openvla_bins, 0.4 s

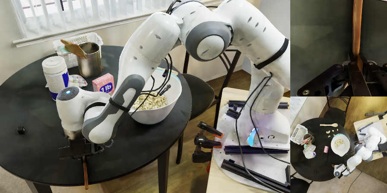R -240 250 981, 0 76 65, -97 15 -18, 10. Camera 839, 0 -77 -64

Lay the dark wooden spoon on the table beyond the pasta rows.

125 86 92 128 128 128 0
